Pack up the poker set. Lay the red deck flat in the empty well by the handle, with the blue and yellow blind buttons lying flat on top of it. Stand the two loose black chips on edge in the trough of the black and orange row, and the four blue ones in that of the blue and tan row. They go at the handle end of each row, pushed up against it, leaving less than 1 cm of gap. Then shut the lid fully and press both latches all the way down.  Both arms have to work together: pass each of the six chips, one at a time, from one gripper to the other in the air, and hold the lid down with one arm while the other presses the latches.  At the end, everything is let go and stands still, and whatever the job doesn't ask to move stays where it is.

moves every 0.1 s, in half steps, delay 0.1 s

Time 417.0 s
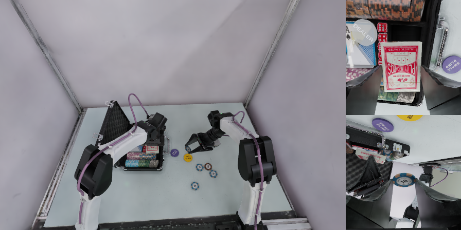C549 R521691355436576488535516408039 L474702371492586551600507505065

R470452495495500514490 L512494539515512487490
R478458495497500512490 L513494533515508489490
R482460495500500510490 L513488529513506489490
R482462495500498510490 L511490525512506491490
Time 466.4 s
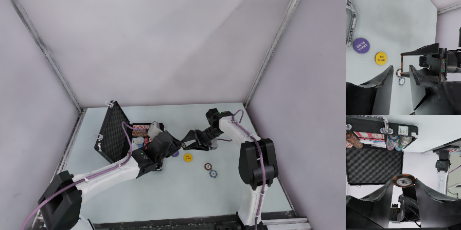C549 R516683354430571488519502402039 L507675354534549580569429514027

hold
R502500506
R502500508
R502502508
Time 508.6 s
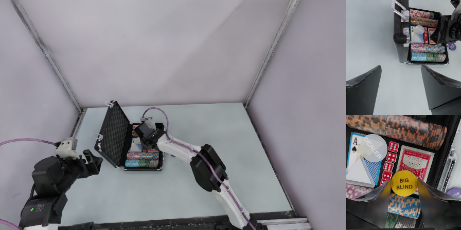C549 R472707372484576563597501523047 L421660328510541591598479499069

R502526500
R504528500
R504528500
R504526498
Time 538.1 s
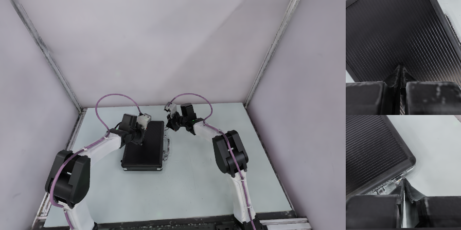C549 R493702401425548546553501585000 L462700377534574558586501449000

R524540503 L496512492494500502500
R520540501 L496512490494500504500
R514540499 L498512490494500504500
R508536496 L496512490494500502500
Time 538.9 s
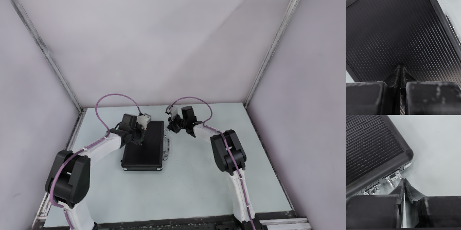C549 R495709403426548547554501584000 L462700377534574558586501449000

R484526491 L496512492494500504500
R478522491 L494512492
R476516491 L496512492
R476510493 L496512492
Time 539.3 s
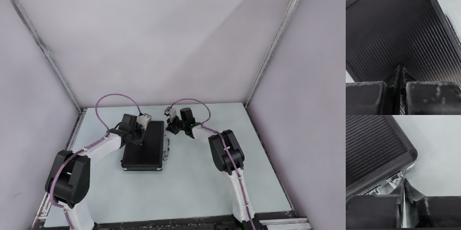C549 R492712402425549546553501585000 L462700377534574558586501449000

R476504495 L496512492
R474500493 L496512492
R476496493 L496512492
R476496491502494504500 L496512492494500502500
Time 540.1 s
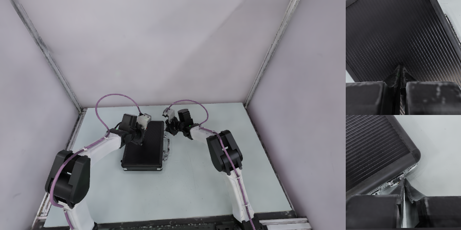C549 R492713402427549548555500584000 L462700377534574558586501449000

R478496489500492506500 L496512492
R481496487500492504500 L496512490494500504500
R480496489500492504500 L496512492
R480496489500494504500 L498512490
R482496489500494504500 L496512492
R482496489500494504500 L496512492
R482496489500494504500 L494512492
R482496489500494504500 L496512492
R482496489500494504500 L496512492
R482496489500494504500 L496512492
R482496489500494504500 L496512492
R482496489500494504500 L496512492
R482496489500494504500 L494512492
R488496489500494504500 L494512492
R494494490500494504500 L494512492
R511492488500494504500 L496512492
R525490487500494504500 L496512492
R549476482500494504500 L496512492
R573462479 L496512492
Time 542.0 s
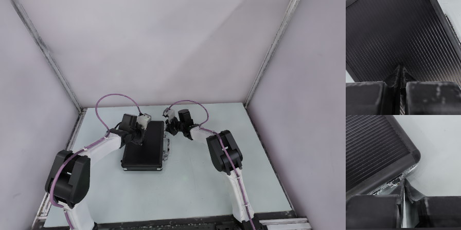C549 R492713402426547548554500584000 L462700377534574558586501449000

R588444456 L496512492
R594422448 L496512492
R587412428506508494500 L494512492
R580414411508512492500 L494512492
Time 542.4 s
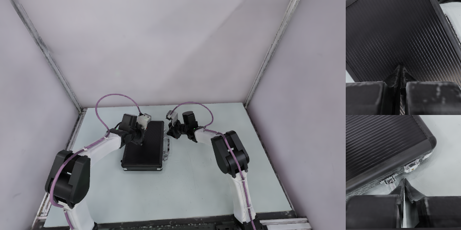C549 R496707391421546540547506588000 L462700377534574558586501449000

R561434387506514490500 L494512492
R543448378508514492500 L496512492
R525460377508516492500 L496512492
R523466383506518492500 L496512492
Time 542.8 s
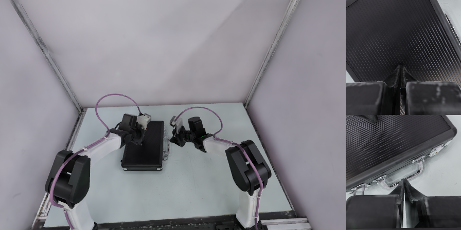C549 R498699371419546537545506589000 L462700377534574558586501449000

R518474415506522490500 L496512492
R515480441506526490500 L496512492
R509492476506528490500 L496512492
R510508500504528490500 L494512492
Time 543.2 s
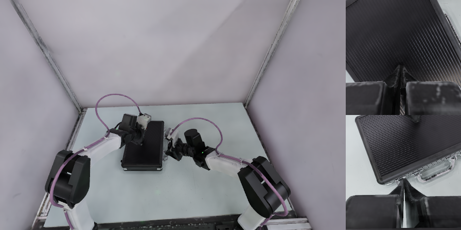C549 R491693349417544535541504591000 L462700377534574558586501449000

R519514523502530490500 L494512492
R526514535504528490500 L494512492
R536516540503528488500 L496512492
R540518542503526488500 L496512492
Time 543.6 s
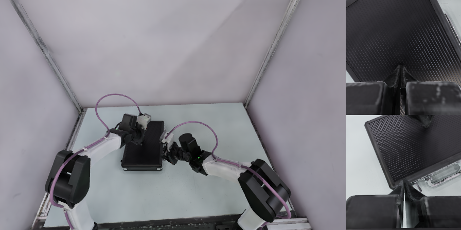C549 R487693347418544536543504590000 L462700377534574558586501449000

R544516540503524488500 L496512492
R544512540505524488500 L496512492
R542510540504522490500 L496512492
R542510540504522490500 L496512492
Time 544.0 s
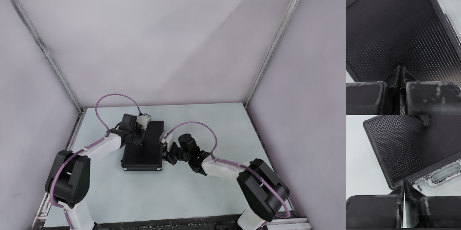C549 R487694347419545538544504590000 L462700377534574558586501449000

R540510536504520490500 L494512492
R535510530504518490500 L494512492
R527508519502512492500 L494512492
R516506507500506494500 L496512492
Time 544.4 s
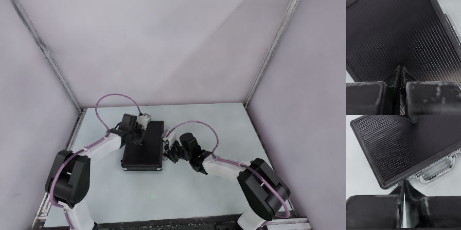C549 R491694352423546545551502586000 L462700377534574558586501449000

R508506498 L496512492
R504502496 L496512492
R500500496 L496512492
R498498496 L496512492
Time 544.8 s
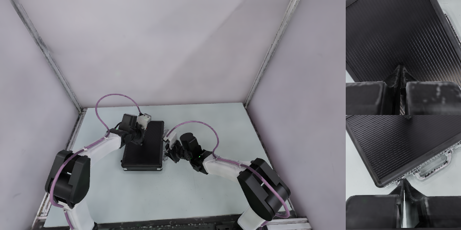C549 R492695352425548546552501585000 L462700377534574558586501449000

R498496496 L496512492
R498496498 L494512492
R498496496 L494512492
R498496498 L494512492
R498496496 L496512492
R498496498 L496512492
R498496496 L496512492
L496512492
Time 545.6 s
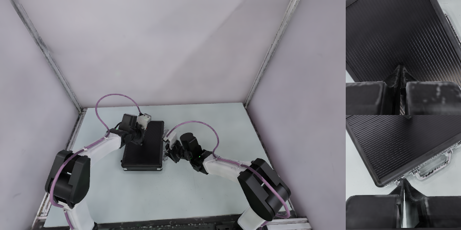C549 R492695352425548546552500585000 L462700377534574558586501449000

L494512492
L494512492
L494512492
L496512492
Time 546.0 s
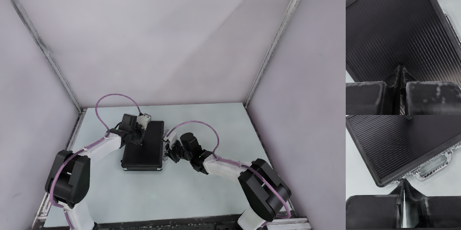C549 R492695352425548545552501586000 L462700377534574558586501449000

L496512492
R500518500 L496512492
R502534502 L496512492
R504544504 L496512492
R504548510 L496512492
R509548514 L494512492
R515544517 L494512492
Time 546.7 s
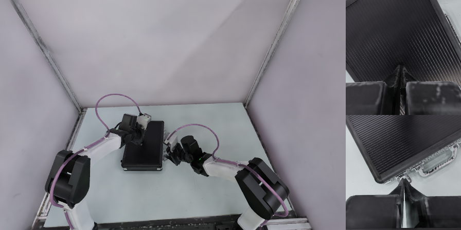C549 R493701351425549544551502586000 L462700377534574558586501449000

R515538517 L494512492
R511534517 L496512492
R503532514 L496512492
R499532512 L496512492
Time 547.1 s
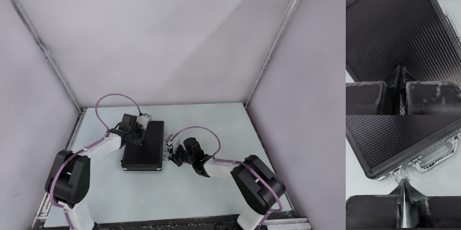C549 R496705351425549545552502585000 L462700377534574558586501449000

R496532510 L494512492
R492530510 L496512492
R488528509 L496512492
R484524507 L496512492
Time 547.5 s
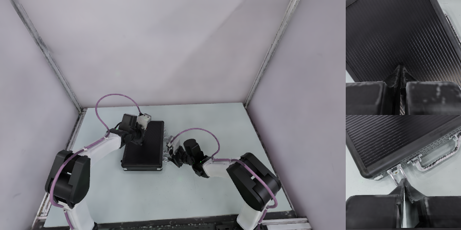C549 R496708352425548545552502586000 L462700377534574558586501449000

R480522507 L494512492
R476520507 L494512492
R470518505 L496512492
R468514507 L496512492
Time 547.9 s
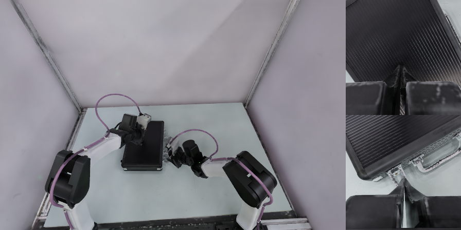C549 R494711352424549544551502586000 L462700377534574558586501449000

R466508509 L496512492
R463502512504506502500 L494512492
R463496514504506504500 L496512492
R463492516506506504500 L496512492
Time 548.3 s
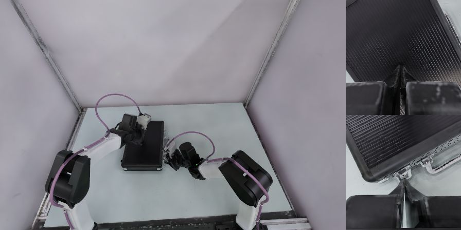C549 R492713350425550543550501587000 L462700377534574558586501449000

R469490519506506504500 L496512492
R475490521504506504500 L494512492
R477490521504504506500 L494512492
R477490521504504506500 L494512492
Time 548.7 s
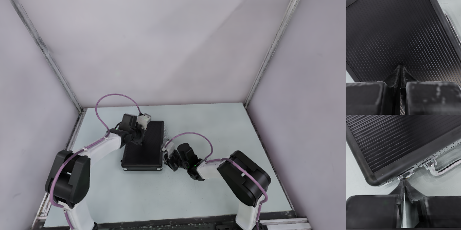C549 R490714349425550543551501586000 L462700377534574558586501449000

R477490521506504506500 L496512492
R477488523506504506500 L496512492
R477484521506504506500 L496512492
R500500500500500500500 L496512492
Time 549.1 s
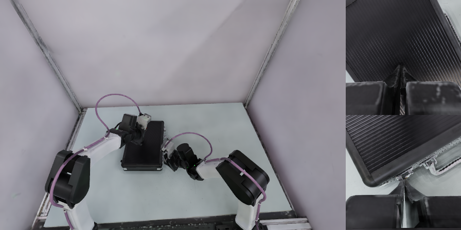C549 R490715350426551544552502586000 L462700377534575558586501449000

L496512494
L496512494
L494512494
L496512494
L496512494
L496512492
L496512494
L496512494
L496512494
L494512494
L494512494
L496512494
L496512492
L496512494
L496512494
L496512494
L496512494
L496512494
R504498502 L496512494
R508496502 L496512494
R522490507502500502500 L494512494
R534484511504500502500 L496512494
R557466521506500504500 L496512494
R581450532508500504500 L496512492
R600432540506496502540 L496512494
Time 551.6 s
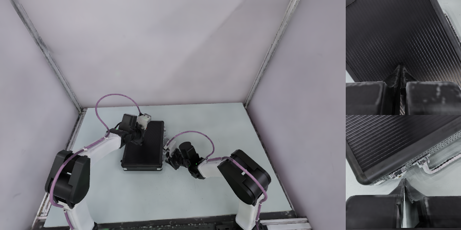C549 R495711354426548546553501584000 L462700377534575558586501449000

R608430541502492500540 L496512494
R601440534498488496540 L496512494
R585442532496486496523 L496512494
R559456515494484496519 L494512494
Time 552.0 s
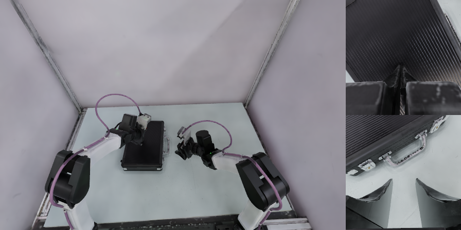C549 R510701364426545550556499583045 L462700377534575558586501449000

R546470500492484496510 L496512494
R525488483492486498500 L496512494
R515496477492488498500 L496512492
R507496478494490500500 L496512494
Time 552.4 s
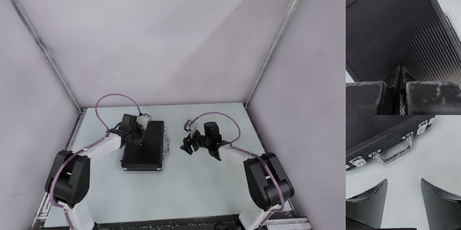C549 R516696367425546547552499585059 L462700377534575558586501449000

R507494484496494500500 L496512494
R507490488 L494512494
R508488490 L494512494
R506488492 L496512494
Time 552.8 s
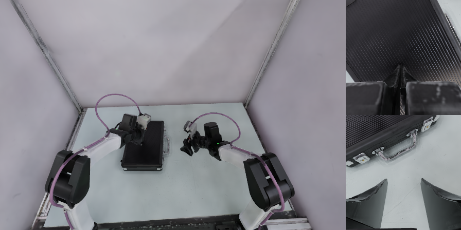C549 R516697365424548544550501586059 L462700377534575558586501449000

R504490496 L496512492
R502496498 L496512494
L496512494
L496512494
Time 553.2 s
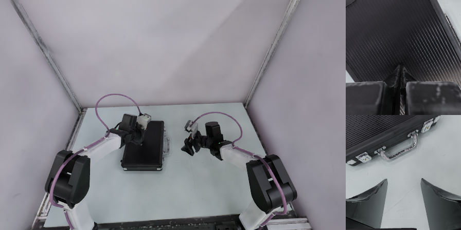C549 R517695365423547543549501587059 L462700377534575558586501449000

L496512494
L496512494
L496508494
L496504494
L494492490
L495480488
L491454478
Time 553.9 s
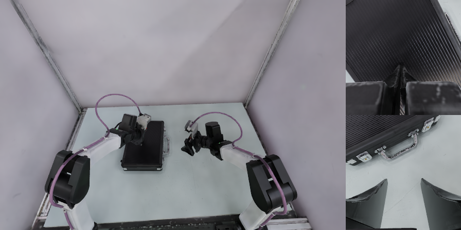C549 R517695365423547543549501587059 L461700375533576556586500449000

L489430474
L487402465506500500540
L489374470514500497540
L495354484526500493540
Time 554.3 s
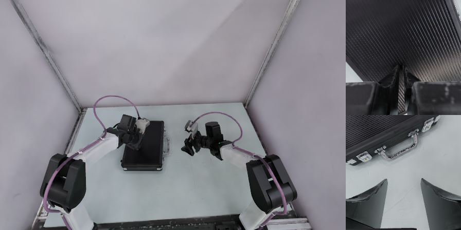C549 R517695365423547543549501587059 L457699363529585543586497449037

L498346492532500491523
L504364506534500489519
L507384516534498491511
L514404535534500489500
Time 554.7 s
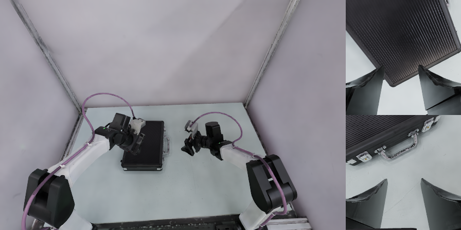C549 R517695365423547543549501587059 L455689355529586543586496449059

L518416547536500490500
L520420557538500490500
L521418561538500490500
L523418563540500490500
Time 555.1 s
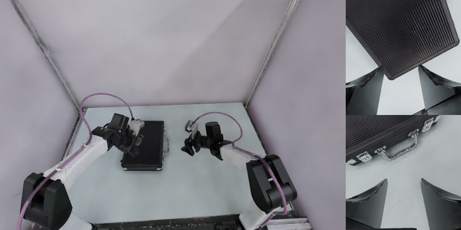C549 R517695365423547543549501587059 L454688352528587541586496449059

L523418563540500490500
L523418565541500488500
L521424563538500490500
L518444557532500491500
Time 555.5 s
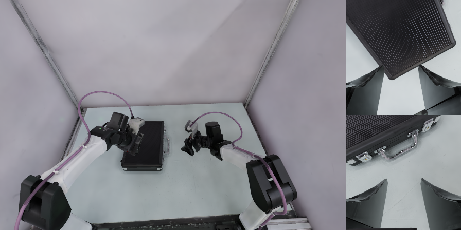C549 R517695365423547543549501587059 L455683354530584545586497449059

L512470543522500493500
L509488530514500497500
L505496520508500498500
L503500514
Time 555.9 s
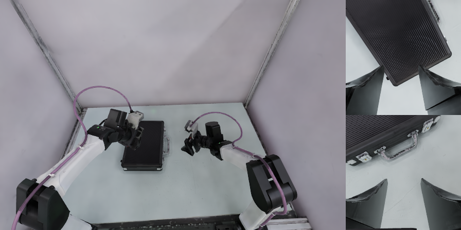C549 R517695365423547543549501587059 L456677360532577555586500449059

L502504506
L502508502
L500508500
L500510498
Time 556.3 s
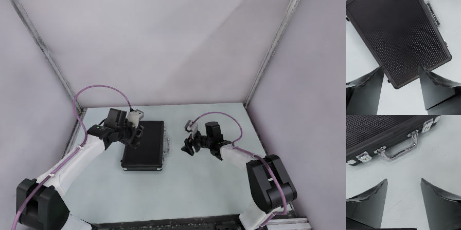C549 R517695365423547543549501587059 L457676361532576556586501449059

L500510498
L500510498
L500508498
L500504498
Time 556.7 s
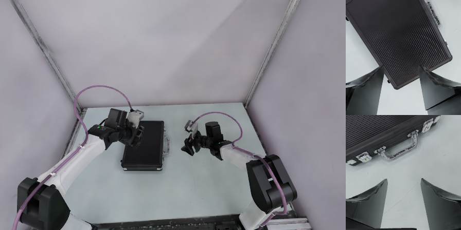C549 R517695365423547543549501587059 L457677361532577556586501449059

hold
hold
hold
hold
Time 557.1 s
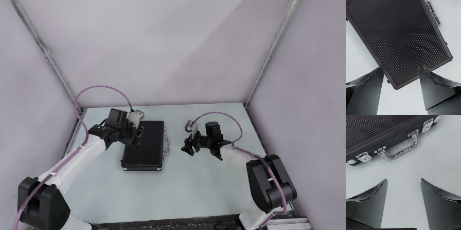C549 R517695365423547543549501587059 L457677361532577555586501449059

hold
hold
hold
hold
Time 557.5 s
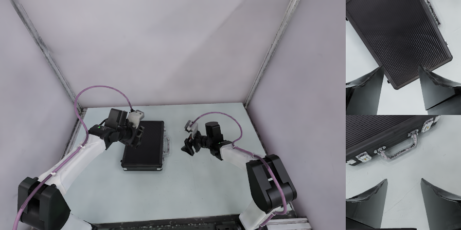C549 R517695365423547543549501587059 L457677361532577555586501449059

hold
hold
hold
hold
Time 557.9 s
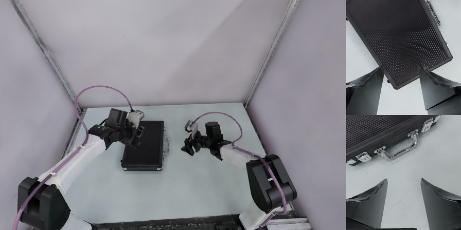C549 R517695365423547543549501587059 L457677361532577555586501449059

done
